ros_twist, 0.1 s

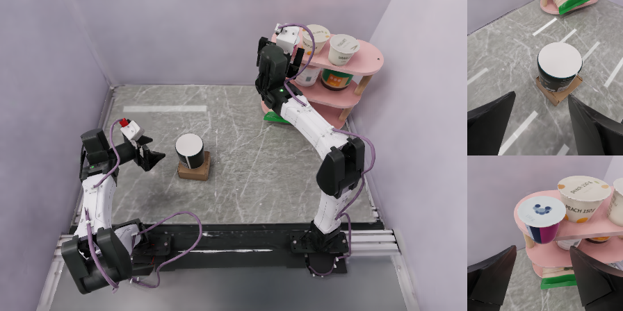R 517 -172 396, 91 -41 0, -41 -91 -1, 83. L 281 252 214, 63 -73 -26, -75 -66 2, 79. Camera -187 17 949, 51 -3 -86, -2 -100 3

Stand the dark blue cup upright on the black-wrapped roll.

right_twist: {linear: {x: 0.064, y: -0.030, z: -0.002}, angular: {x: 0.00, y: 0.00, z: 0.00}}
right_gripper: {position: 0.082}
left_twist: {linear: {x: 0.000, y: 0.000, z: 0.000}, angular: {x: 0.00, y: 0.00, z: 0.00}}
left_gripper: {position: 0.080}
